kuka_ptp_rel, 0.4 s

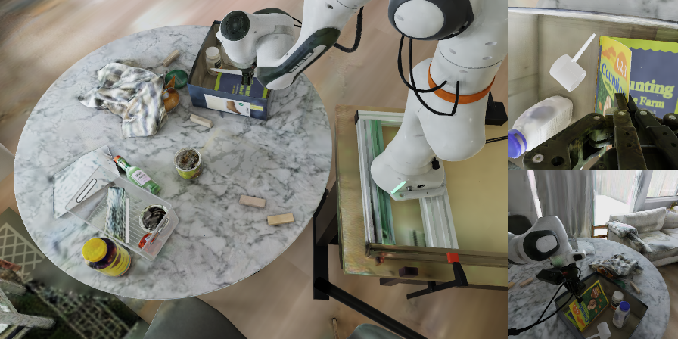R joints 8 12 -34 -135 -35 148 10, 457 -282 133, -7 -43 -90, 6 90 -44, 4. Camera 395 498 992, 3 -45 -89, -100 -7 0

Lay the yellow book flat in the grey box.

PTP_REL {A1 -0.15, A2 1.94, A3 0.08, A4 0.03, A5 0.16, A6 1.71, A7 0.72}
GRIP(0.0)
